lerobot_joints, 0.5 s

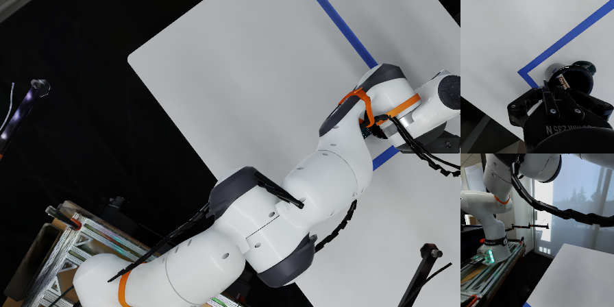R joints -26 55 0 -68 0 124 -56, 683 -339 78, 0 0 -100, -49 87 0, 12. Camera 264 -68 1533, 9 4 -100, 49 -87 1
{"j1.pos": -26.2, "j2.pos": 54.9, "j3.pos": -0.3, "j4.pos": -68.3, "j5.pos": 0.1, "j6.pos": 123.9, "j7.pos": -56.0, "grip.pos": 14}

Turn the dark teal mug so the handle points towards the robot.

{"j1.pos": -25.9, "j2.pos": 55.1, "j3.pos": -0.5, "j4.pos": -67.8, "j5.pos": -0.2, "j6.pos": 123.3, "j7.pos": -55.7, "grip.pos": 37}
